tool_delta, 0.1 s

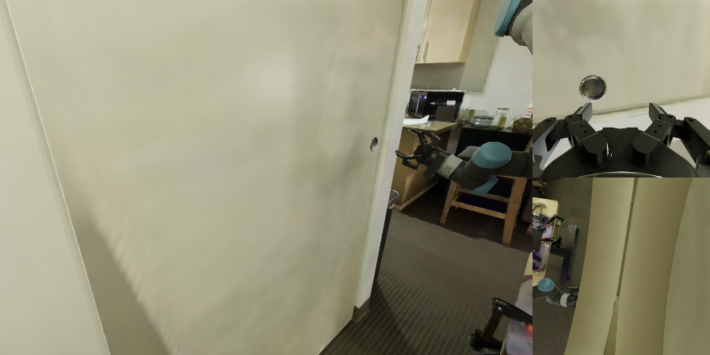R 528 217 966, -64 -34 69, 23 -94 -25, 85. Camera 734, 0 35 94, 100 -1 0

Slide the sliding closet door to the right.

done
